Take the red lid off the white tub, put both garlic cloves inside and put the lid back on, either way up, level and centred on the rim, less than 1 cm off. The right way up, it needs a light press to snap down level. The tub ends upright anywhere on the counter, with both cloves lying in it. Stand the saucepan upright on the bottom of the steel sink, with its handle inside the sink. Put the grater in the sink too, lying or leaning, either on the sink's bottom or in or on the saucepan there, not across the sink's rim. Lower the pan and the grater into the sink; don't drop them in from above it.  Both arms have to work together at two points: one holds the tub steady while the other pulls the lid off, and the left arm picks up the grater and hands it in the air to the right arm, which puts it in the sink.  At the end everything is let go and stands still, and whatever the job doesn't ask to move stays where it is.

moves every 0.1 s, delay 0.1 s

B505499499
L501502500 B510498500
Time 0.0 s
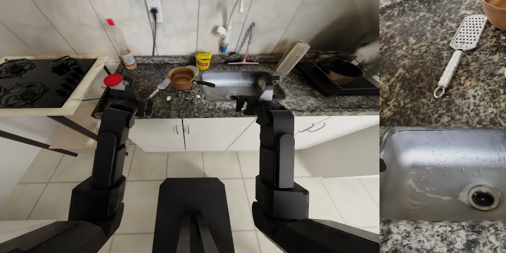C560 R566587335500538592600499501099e578611226 L448586337498537593595530490099e425607228

L501502500 B515497500
L501502499 B518497500
B520496501
L501502500 B520496501
B520495501
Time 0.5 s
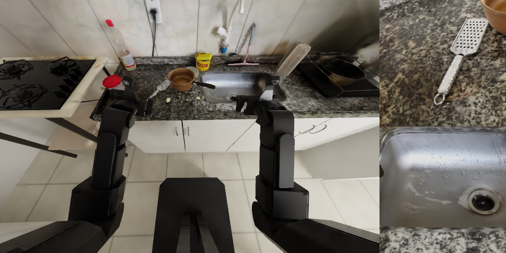C560 R563584338498538592600499502099e576607229 L444583338496537593595530492099e423603228

B520495500
B520495500
B520495500
B520496500
B520496501
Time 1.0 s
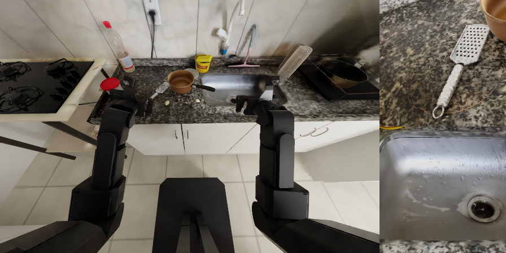C560 R563584338498538592600499503099e577607229 L445583337496537593595530493099e424603227

B520496501
B520496500
B520495500
B520495501
B520495501
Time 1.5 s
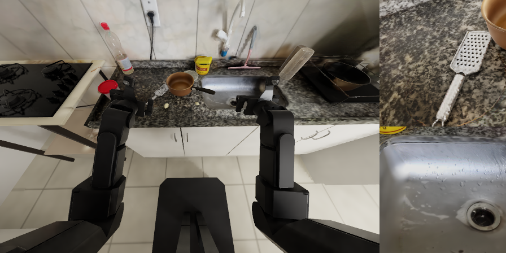C560 R566583337500538592600499501099e577607227 L447583338498537593595530490099e424603229

B520495501
B520496501
B520496501
B520496501
B520495500
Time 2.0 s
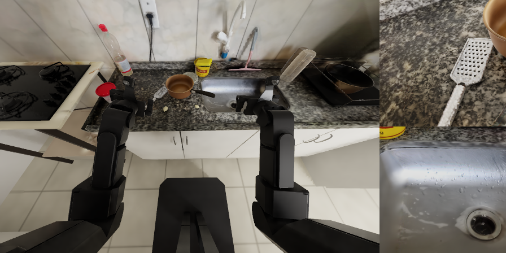C560 R561584339498538592600499503099e575608229 L442584338496537593595530492099e422604228

B520495500
B520495501
B520495501
B520496501
B520496501
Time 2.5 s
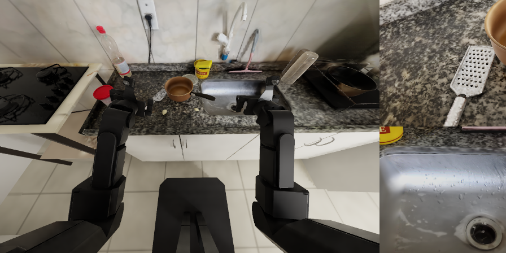C560 R563585336499538592600499502099e576608226 L444584336497537593595530491099e423604226

B520496501
B520495501
B520495500
B520495500
B520495501
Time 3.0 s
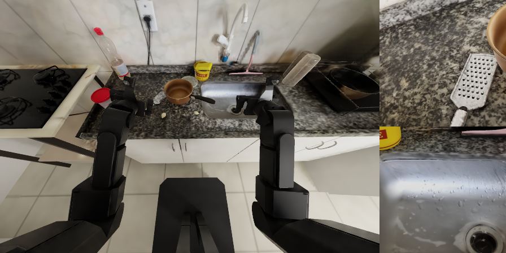C559 R564583337501538592600499500099e574607227 L445582340499537593595530489099e421602231

B520496501
B520496501
B520496501
B520495501
B520495500
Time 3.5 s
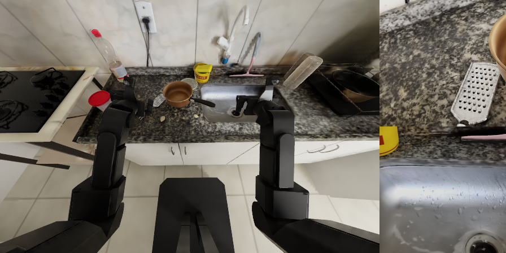C559 R565584340498538592600499503099e579608230 L446583338496537593595530493099e426603228

B520495500
B520495501
B520496501
B520496501
B520496501
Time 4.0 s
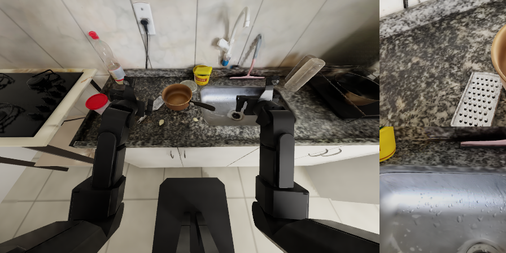C560 R563583336498538592600499502099e576607227 L444582336496537593595530492099e423602226

B520495501
B520495500
B520495500
B520495501
B520496501
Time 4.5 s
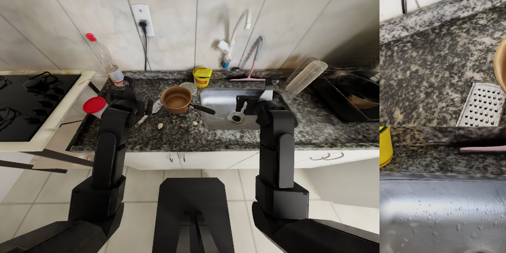C560 R568585336500538592600499500099e579609226 L449584338498537593595530490099e426605229

B520496501
B520496501
B520495501
B520495501
B515496500
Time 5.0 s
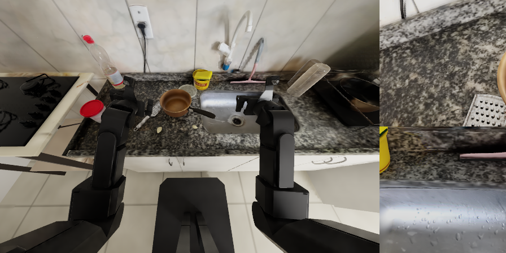C560 R563586334499538592600499501099e575609224 L445585335497537593595530491099e422605225

B510497500
B506498500
hold
hold
hold
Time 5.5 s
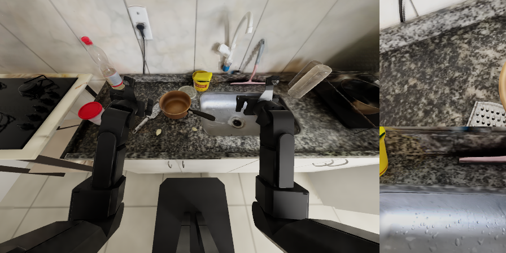C560 R565585336500538592600499500099e577608226 L447584338498537593595530490099e423604228

hold
R493501500499497499500 L497503497497502500500
R487502500498493497500 L495508495493503499500
R470506499495484493492 L485516491486506499500
R459509499493477490492 L478524487479510499500
R449508501493471488487 L465531484474511502500
R442508501492468486491 L462537483470513501500
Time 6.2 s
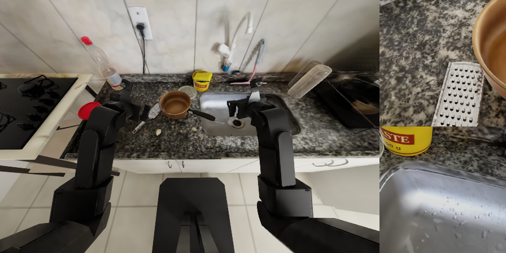C560 R551589335481547586596491527088e582606230 L444593332514559580593520469099e413599228

R440510501492468485486 L463535486472511501500
R440511502492467486491 L464531489475508501500
R441512502491467486487 L477523493483506500500
R444513502491468485492 L483516497489503501500e473473508
R442514502491468485486 L493508498494502499500e477476506
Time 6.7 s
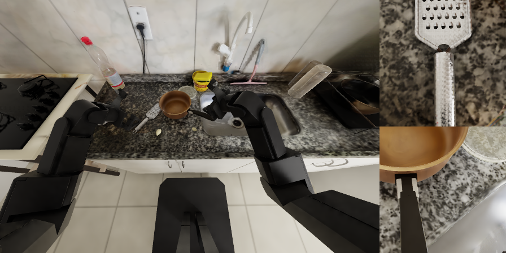C560 R519594333451568554559480578065e587599254 L433607325527585546585502447099e395587230

R440515502490468485491 L491503499497501503500
R440512502490471488489e478462568 L497501501
R446510502492475490494e477458562
R469510503495483490494 Le490488503
R478507502496490494500 Le488485503
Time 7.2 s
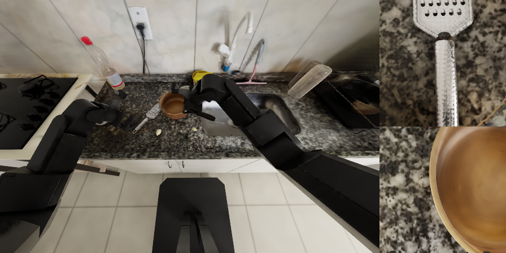C560 R493600333449584517508485599047e580584284 L431608324527586543584500446099e390581231

R487503499498495498500 L495500499
R494500500e500489509 L499498501
R497497500e503491507
R502498502
R504498503
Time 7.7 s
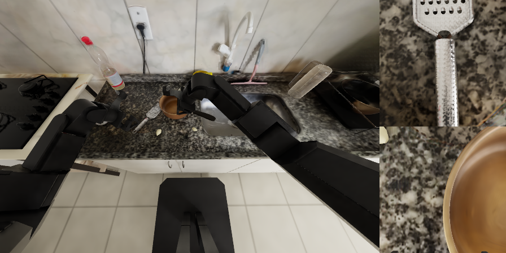C560 R487602331450586510500488599045e576579290 L431608324526587542584501446099e388578232

R504498503
R503498502
R502498502
R500498501
hold
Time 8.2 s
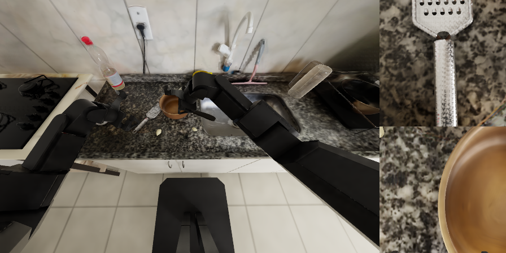C560 R489602332451587511500488599045e577579290 L431608324527587542584500446099e387578232

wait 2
R497505500
R494510501
R489521502
R484529500e489499503
R480530496e485500503
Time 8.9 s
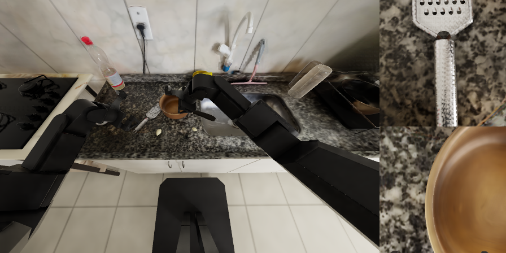C560 R487605335450586512502487599045e576579290 L431608324527587542584500446099e387578232

R483530498499500497500
R482524500
R481524498
R484522497
R487520496
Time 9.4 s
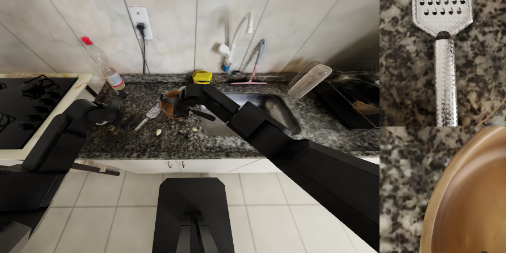C560 R481616336451586513502486599045e571579291 L431608324527587542584500446099e387578232

R490513495
R493508494
R494505494
R493504494
R494504494
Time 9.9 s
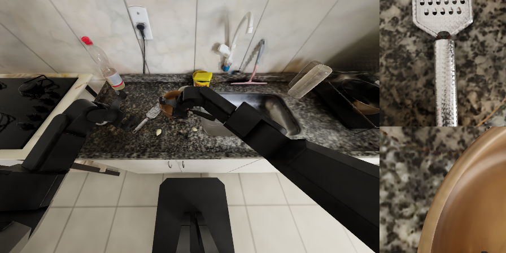C560 R479619337452587513503487599045e569579291 L431608324527587542584500446099e387578232

R494504494
R497504495
R499503497
hold
hold
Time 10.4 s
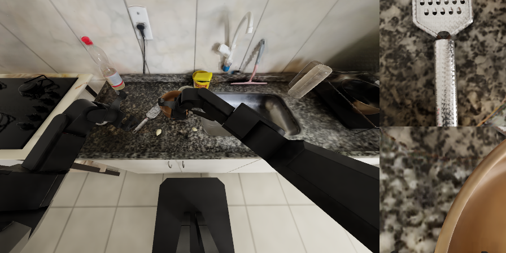C560 R478620335451587512502488599045e568580291 L431608324527587542584500446099e387578232

hold
R500500500500500500460
R500500499500500500460
R500500500500500500471
R500500500500499500492
R501500500500500500495
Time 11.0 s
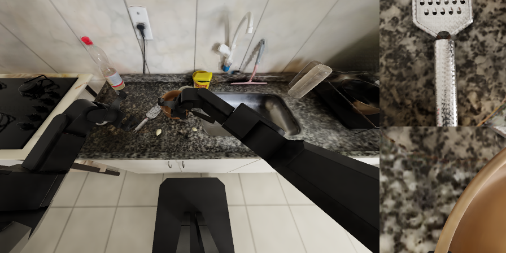C560 R478620335451586512502488599006e568580291 L431608324527587542584500446099e387578232

R501500500500500500495
R501500500500500500495
R501493500
R501487500
R504476501500499501495
R507466502501497502495
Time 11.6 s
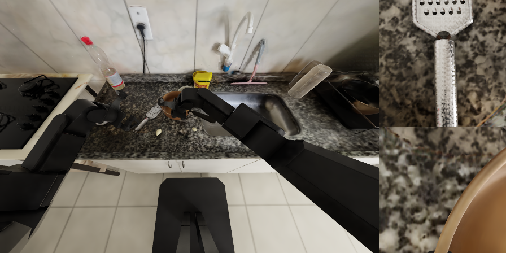C560 R478620334453588510501490599006e568579291 L431608324527587542584500446099e387578232

R520467504503494503495
R536470511504493502495
R553478514504492501495
R558483513504490501495
R560485511504489501495
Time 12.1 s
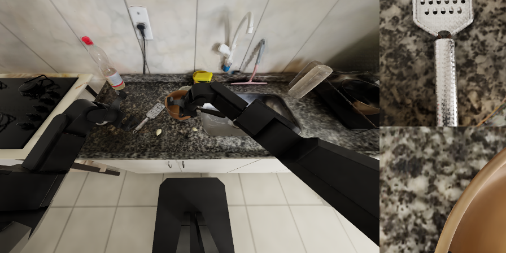C560 R492615331452588500485492599006e579576291 L431608324527587542584500446099e387578232

R559485511504489501495
R559486511503490501495
R561487512503490501495
R562489514503491501495
R561487514503492501495
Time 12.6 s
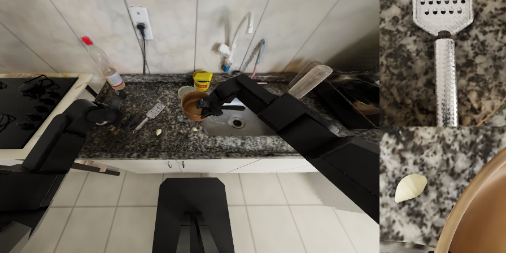C560 R520615329452587488460491591006e597567290 L431608324527587542584500446099e387578232

R558486512503492502495e536462500
R559486510503490501495e543439506
R565482508505486497495
R558485503505485499495
R555490500503486498495
